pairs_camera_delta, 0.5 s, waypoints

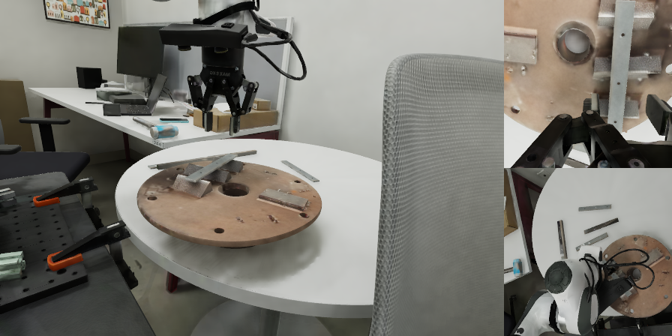R -60 -77 545, -7 93 36, -93 -19 30, 46. Camera 298, 9 -94 -34

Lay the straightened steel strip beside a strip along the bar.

position x=-13 y=+3 z=-14 rotation rx=-0.9 ry=+0.3 rz=+1.3 grip=+1
